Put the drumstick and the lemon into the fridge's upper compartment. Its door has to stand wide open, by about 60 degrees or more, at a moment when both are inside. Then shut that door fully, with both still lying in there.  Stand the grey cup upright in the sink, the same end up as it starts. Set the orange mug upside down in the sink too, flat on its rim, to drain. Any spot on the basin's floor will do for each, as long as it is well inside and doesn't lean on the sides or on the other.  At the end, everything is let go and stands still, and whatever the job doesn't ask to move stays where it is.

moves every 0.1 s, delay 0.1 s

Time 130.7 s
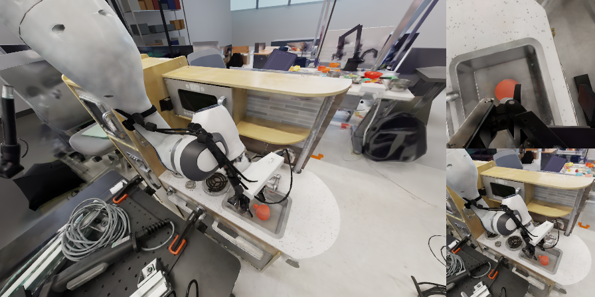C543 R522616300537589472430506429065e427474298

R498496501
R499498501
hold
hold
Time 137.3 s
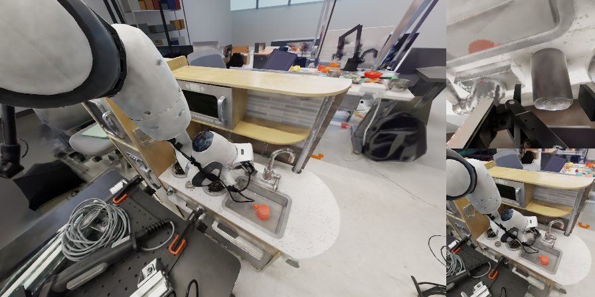C543 R525633357547581535440500580065e450500294

R501506503499500501460
R501505502500500501460
R500504501500501501460
R500502500500501501460
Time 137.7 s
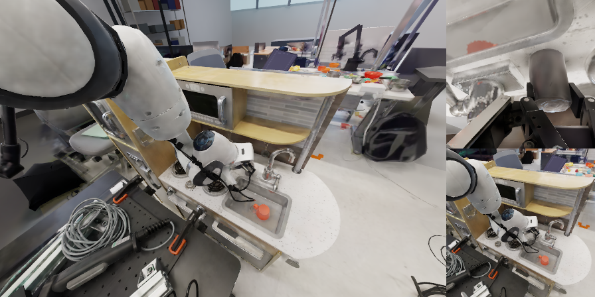C543 R525634358546582534440500580039e450501294

R499502499500500501462
R499502499500500501462
R499502499500500500462
R499502499
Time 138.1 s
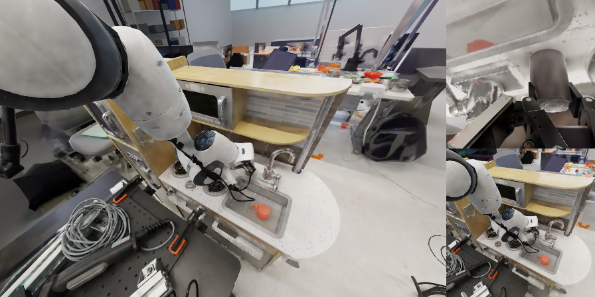C543 R526634358546582535440500580038e450501294

R499502499
R499502499
R499502499
R498499498
R497496496
R496491494
R494487491
R490482483
R487477476
R485475474
R486474477
R488473482
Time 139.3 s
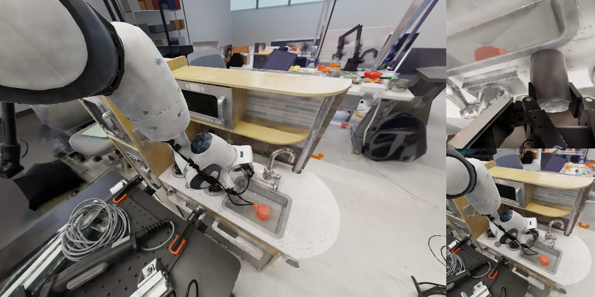C543 R524633353546582533441501581038e450499293

R489474486
R490475488e498471493
R490476488e497473494
R491476488
